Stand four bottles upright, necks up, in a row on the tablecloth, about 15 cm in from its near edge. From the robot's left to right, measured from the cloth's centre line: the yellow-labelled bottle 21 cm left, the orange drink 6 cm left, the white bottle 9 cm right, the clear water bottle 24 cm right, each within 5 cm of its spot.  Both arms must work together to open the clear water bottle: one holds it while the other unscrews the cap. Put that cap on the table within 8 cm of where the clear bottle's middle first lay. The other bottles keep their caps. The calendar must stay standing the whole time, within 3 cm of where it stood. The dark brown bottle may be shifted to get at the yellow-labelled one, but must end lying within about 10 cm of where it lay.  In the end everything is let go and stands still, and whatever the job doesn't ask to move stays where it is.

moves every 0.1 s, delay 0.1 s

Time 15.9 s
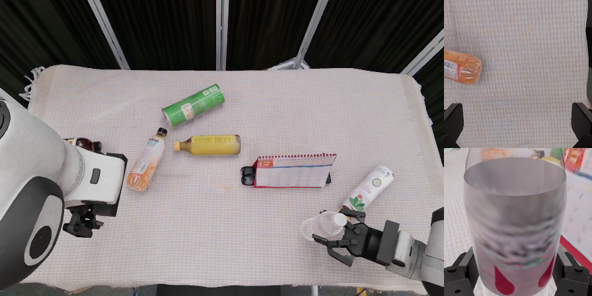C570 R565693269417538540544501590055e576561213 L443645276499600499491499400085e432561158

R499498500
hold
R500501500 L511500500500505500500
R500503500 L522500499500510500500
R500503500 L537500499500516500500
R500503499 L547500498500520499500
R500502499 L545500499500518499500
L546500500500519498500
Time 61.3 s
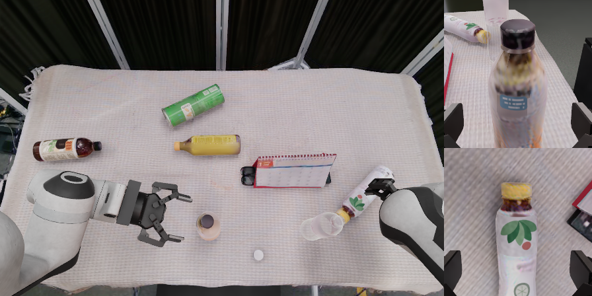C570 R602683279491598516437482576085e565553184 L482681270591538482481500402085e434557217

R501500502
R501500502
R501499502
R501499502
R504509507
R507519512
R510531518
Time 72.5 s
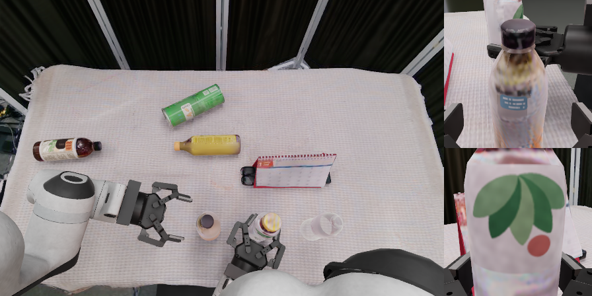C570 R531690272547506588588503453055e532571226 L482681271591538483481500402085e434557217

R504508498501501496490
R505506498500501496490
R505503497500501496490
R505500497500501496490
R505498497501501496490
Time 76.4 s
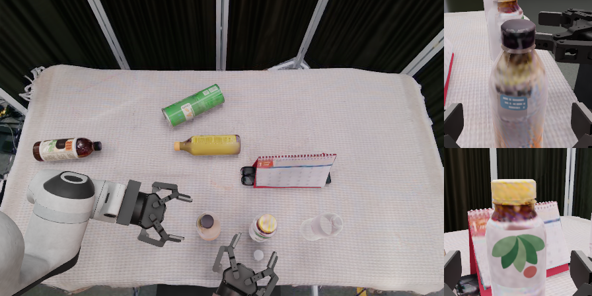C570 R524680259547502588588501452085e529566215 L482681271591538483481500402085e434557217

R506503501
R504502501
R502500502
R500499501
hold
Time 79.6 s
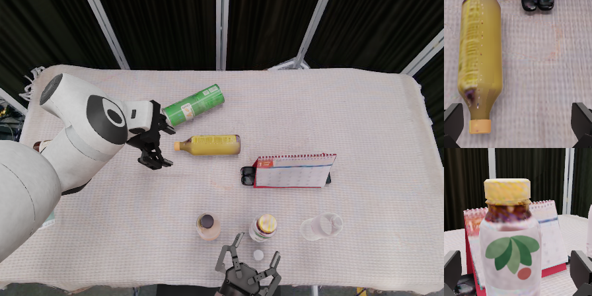C570 R525680259548503588588501452085e530565214 L470686320551586498498499400085e440560226

L499504524500496510500
L501503522500497509500
L501502520500497508500
L501502517500497508500
L500501516500497507500
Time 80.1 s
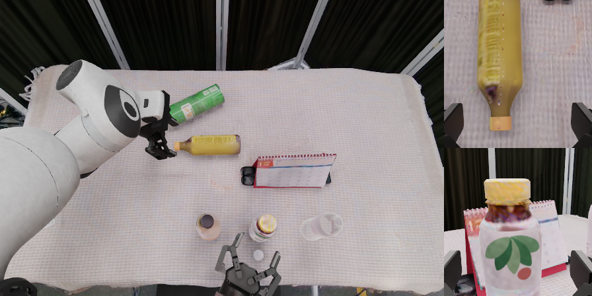C570 R525680259548503588588501452085e530565214 L471687326544590499500499400085e442562230

L500501515500497507500
L499500515501497506500
L499500513501497506500
L498500510501497505500
L498499507500498504500
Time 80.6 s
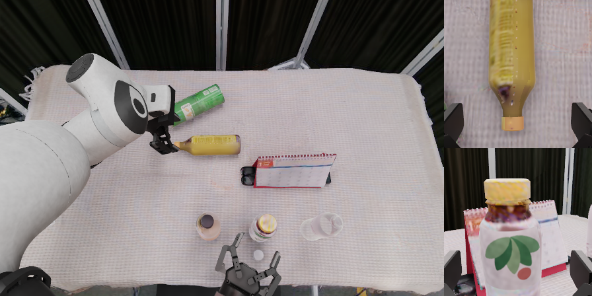C570 R525680259548503588588501452085e530565214 L472688330541591500501500400085e444563232

L497499506500498504500
L497498505500498504500
L497498504500498503500
L498498504
L498499502
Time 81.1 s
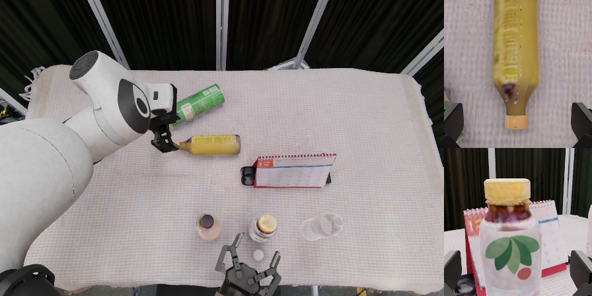C570 R525680259548503588588501452085e530565214 L472688331538592500502499400085e444564233

L498499501
hold
hold
hold
hold
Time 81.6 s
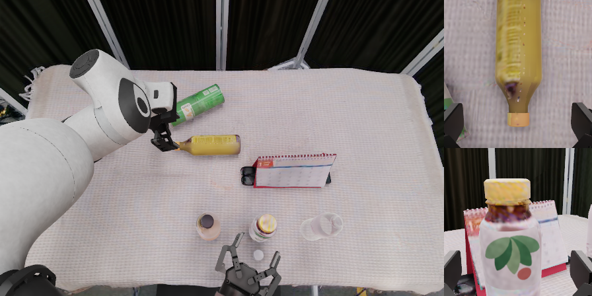C570 R525680259548503588588501452085e530565214 L472687332537593501503500400085e445564233

hold
L507508500
L515517500
L524528501
L532535501
L532534502
L533535503
L532536505
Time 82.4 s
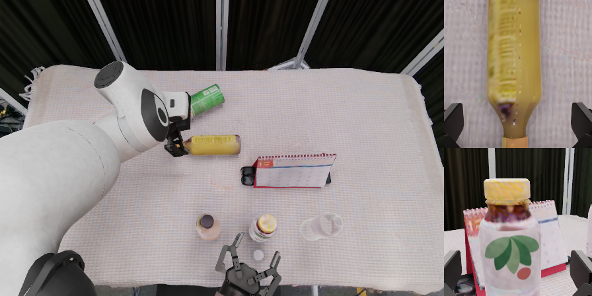C570 R525680259548503588588501452085e530565214 L479697331535594500501499400085e449567237

L528532506
L526531506
L524531506
L521527506501500497500
L519524506501500497500
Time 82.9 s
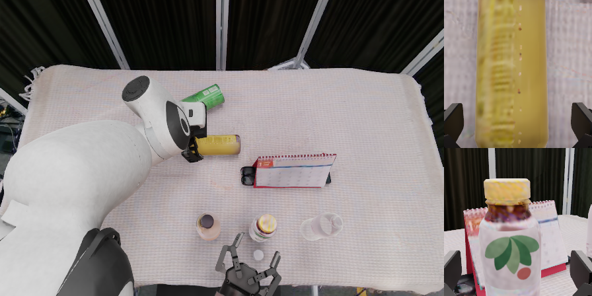C570 R525680259548503588588501452085e530565214 L488709331535594500502499400085e453573244

L516518506501500497500
L513514506502500497500
L510509505502500497500
L508505504502500497500
L506503503501500496460
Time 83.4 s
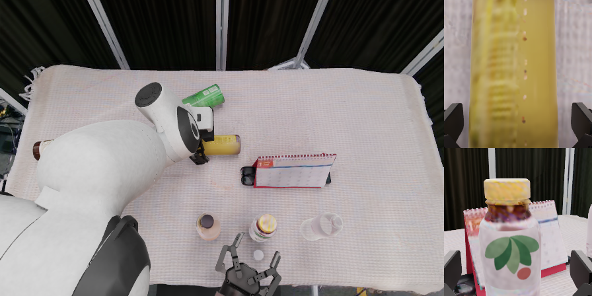C570 R525680259548503588588501452085e530565214 L491715331534594500502499400085e456577248

L506501503501500496460
L505501503501500496460
L505500502501500496460
L505500502501501497460
L504501501501501497460
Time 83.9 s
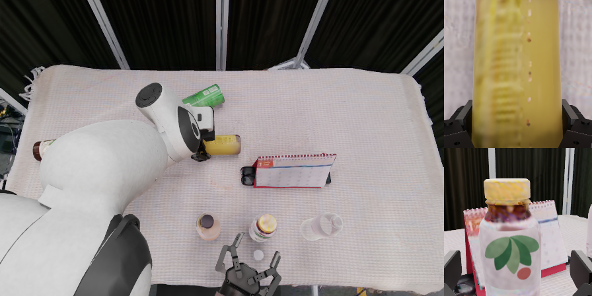C570 R525680259548503588588501452085e530565214 L492716332535594500503499400060e456578248

L503493501501501498460
L503485501500500498460
L501472500
L501458500
L500459500
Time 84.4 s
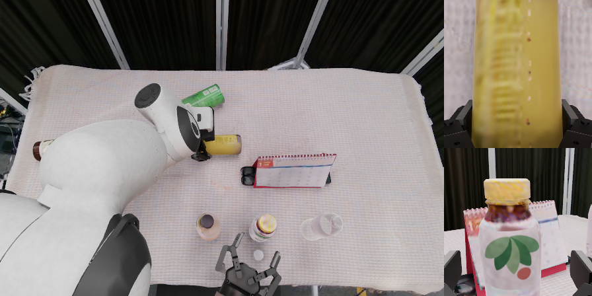C570 R525680259548503588588501452085e530565214 L493715332537593501502500400060e456577248

L499463498
L496472496
L494480494
L494484493
L494485492
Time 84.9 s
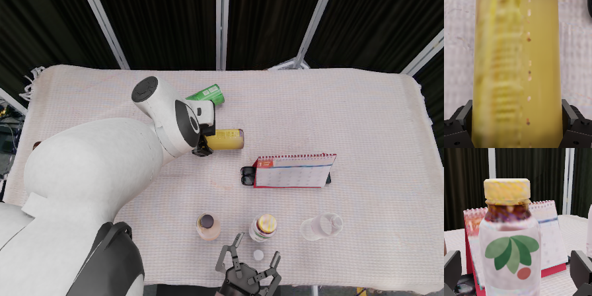C570 R525680259548503588588501452085e530565214 L494709334539592502502501400060e455575246

L495485493
L496487494
L498492495
L499497496
L501502498
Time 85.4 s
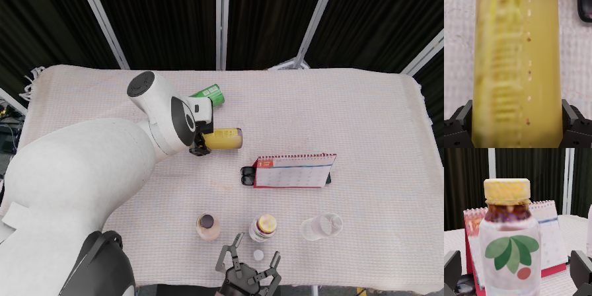C570 R525680259548503588588501452085e530565214 L492704332538593500502499400060e453573243

L501504500
L502504501
L502503503
L501502504
L501502504
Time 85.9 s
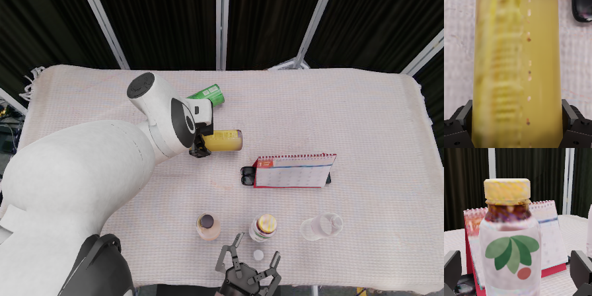C570 R525680259548503588588501452085e530565214 L492705331538593500502499400060e453572242

L500502504
L500502504
L500502504
L498497500499498502490
L496491496496495504490
L491487487491491508490
L489483477487488511490
L487480470484486512490
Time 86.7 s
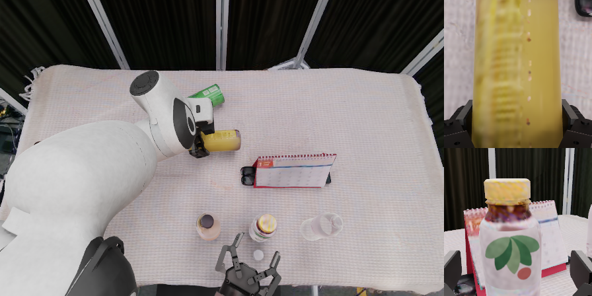C570 R525680259548503588588501452085e530565214 L490704330532595497508495400060e454572242

L486479466483484513490
L484480463483483513490
L483481462483483514490
L482482461483484514490
L482482460482484514490
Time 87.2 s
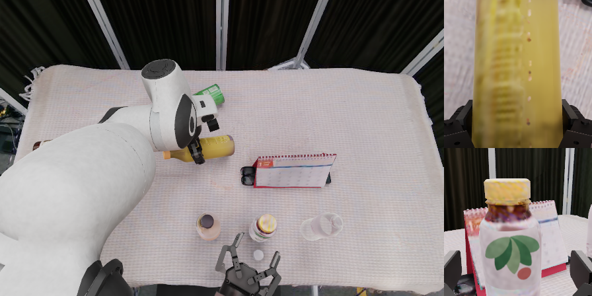C570 R525680259548503588588501452085e530565214 L484699319514597481533478408060e456568237

L483482461482484513490
L483482463482483513490
L484481465483484514490
L484481466483484514490
L485481466482484514490
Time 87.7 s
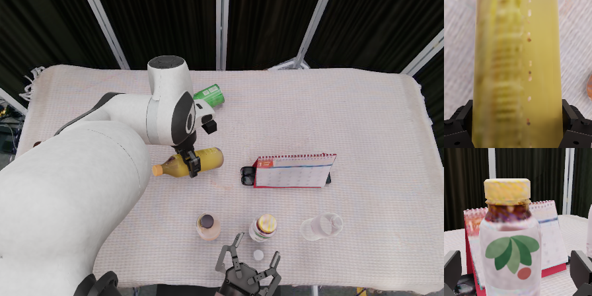C570 R525680259548503588588501452085e530565214 L477695306502593462557468424060e456567234

L485481466482484514490
L485481466482484514490
L485482467482485514490
L485483467481485514490
L485484468481485514490
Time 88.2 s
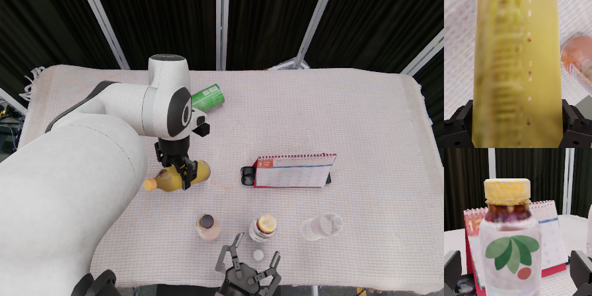C570 R525680259548503588588501452085e530565214 L472690296496584445576467444060e455567234

L485485468481485515490
L485486469481485515490
L485486468481485514490
L485485469480485514490
L485485468480484514490
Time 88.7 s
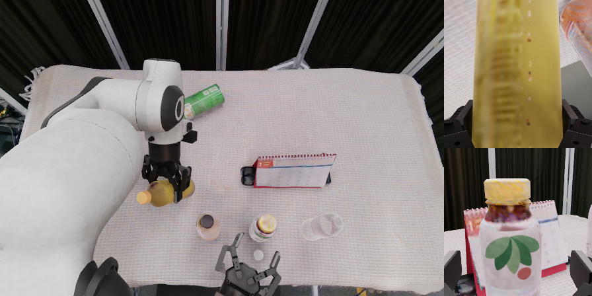C570 R525680259548503588588501452085e530565214 L465685284494569428591474468060e456568236

L486485468480484513490
L487488468480483512490
L488489468480482512490
L490494466480481512490
L491498465480481511490
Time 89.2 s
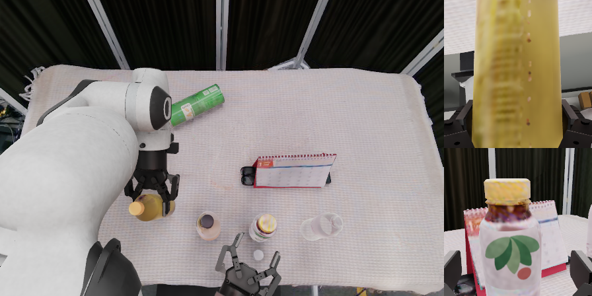C570 R525680259548503588588501452085e530565214 L458681274496552415599491490060e456571240

L496509471484485507490
L501515478488489503490
L505518484491492500490
L508514488493494498490
L508512492495495497490
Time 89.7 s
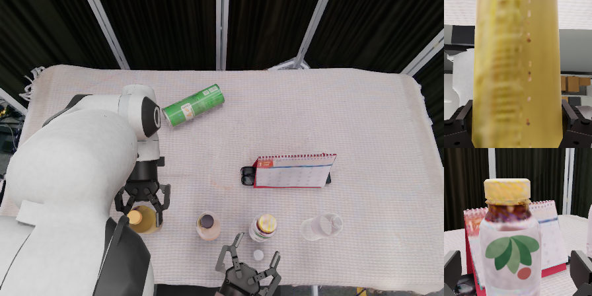C570 R525680259548503588588501452085e530565214 L454687267502540408600503504060e457575245

L508510495497496496490
L508510497498496496490
L508509497498497496490
L508509497498497495490
L509510497498497495490
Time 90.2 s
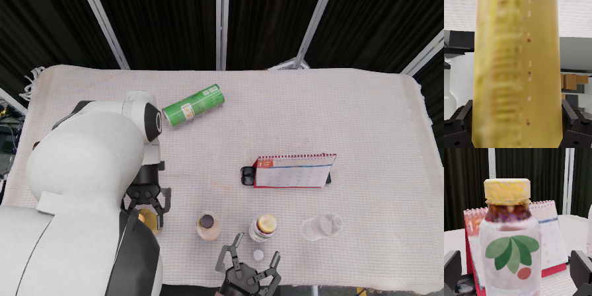C570 R525680259548503588588501452085e530565214 L453690266502539408600504505060e458577247

L509509497498497495490
L509506497498497495490
L508503497498497495490
L508501498498497494490
L508500498498497494490
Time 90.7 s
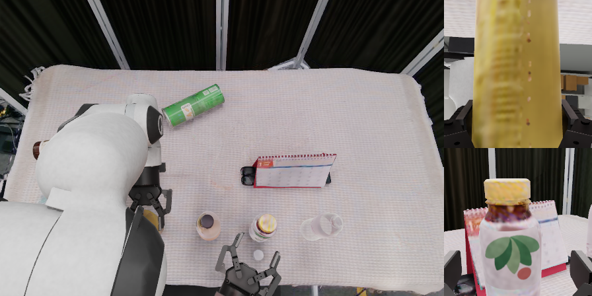C570 R525680259548503588588501452085e530565214 L454693266502539408600505505060e459579248

L508500498498497494490
L506499498498498495490
L504499498498499496490
L502498498
L501498498
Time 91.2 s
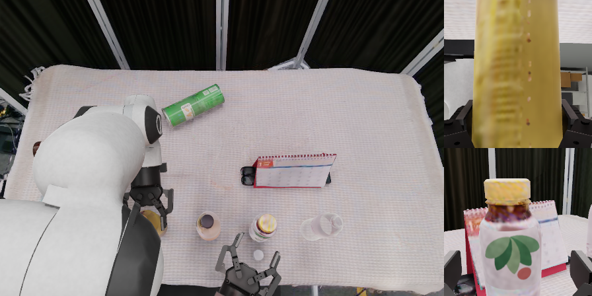C570 R525680259548503588588501452085e530565214 L455693265506538408600501507060e458579248

L501497499
L500498500
hold
hold
hold
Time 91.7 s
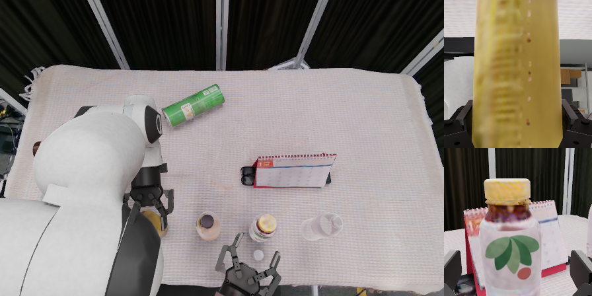C570 R525680259548503588588501452085e530565214 L456693265507537407600500507060e458579249

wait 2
L500502499
L500505500
L500505500500500501525
L500505500501500500525
L500503500501500500525
L500504501501500500519
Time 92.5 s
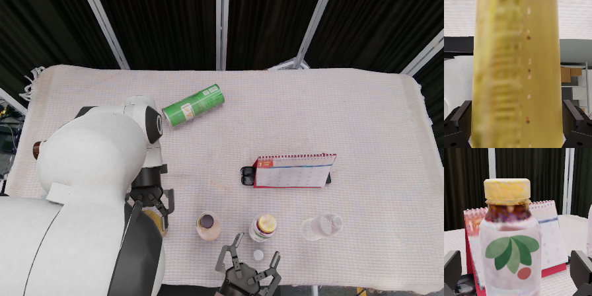C570 R525680259548503588588501452085e530565214 L456693265507536407600500507070e458580249

L500505501502500500510
L500506501
L498497511
L497488522
L496472539
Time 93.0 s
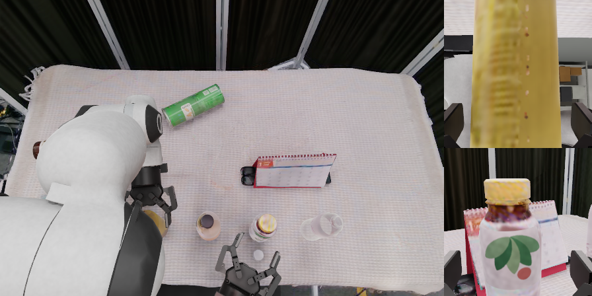C570 R525680259548503588588501452085e530565214 L456692266507536407600500507084e458580249

L494459551
L494467541
L493481526500501503500
L493496511499501504500
L494503502498502505500
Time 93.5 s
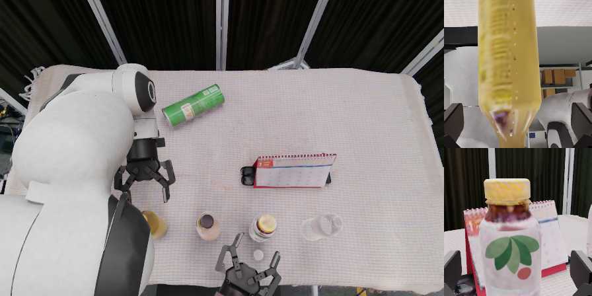C570 R525680259548503588588501452085e530565214 L456680280510539408600496509084e455580251

L495505499497502505500
L495504499498502505500
L495502500499502504500
L497500501499502503500
L499498501
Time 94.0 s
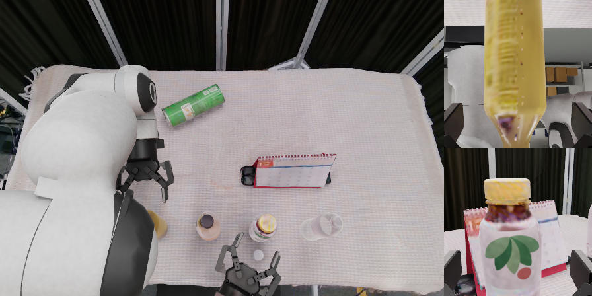C570 R525680259548503588588501452085e530565214 L455682279508537407600499508084e456582252

L500498501
hold
hold
hold
hold
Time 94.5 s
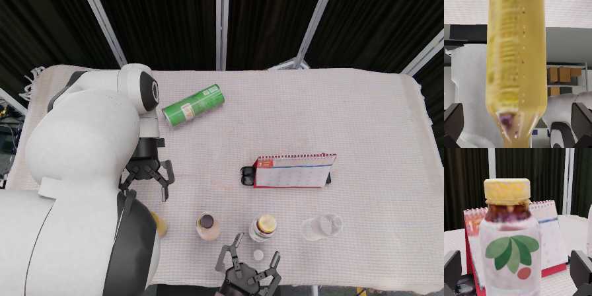C570 R525680259548503588588501452085e530565214 L455682280506537407600500507084e456582252

hold
hold
hold
hold
hold
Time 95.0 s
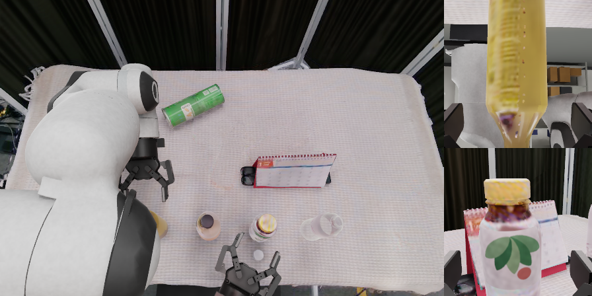C570 R525680259548503588588501452085e530565214 L455682280506537407600501507084e456582252

hold
hold
hold
hold
hold
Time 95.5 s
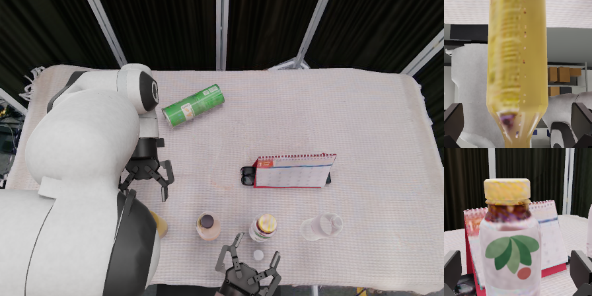C570 R525680259548503588588501452085e530565214 L454682280506537407600501507084e456582252

done
